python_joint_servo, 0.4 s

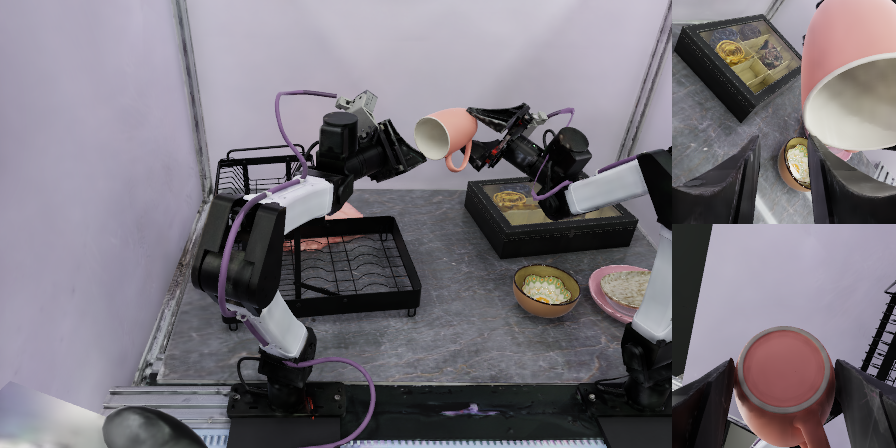R joints 22 94 52 70 -30 98, 361 -29 366, 52 75 41, 30 28 -91, 69. L joints -24 63 47 16 23 -34, 311 77 320, 69 -73 -1, -59 -57 57, 30. Camera -625 226 790, 83 -1 -55, 0 -100 0
right.servo_j([0.388, 1.644, 0.908, 1.213, -0.517, 1.718])
right.gripper.move(0.069)
left.servo_j([-0.413, 1.108, 0.826, 0.272, 0.395, -0.598])
left.gripper.move(0.030)

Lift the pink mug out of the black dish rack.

right.servo_j([0.388, 1.645, 0.914, 1.212, -0.525, 1.721])
right.gripper.move(0.040)
left.servo_j([-0.449, 1.175, 0.898, 0.337, 0.349, -0.604])
left.gripper.move(0.026)
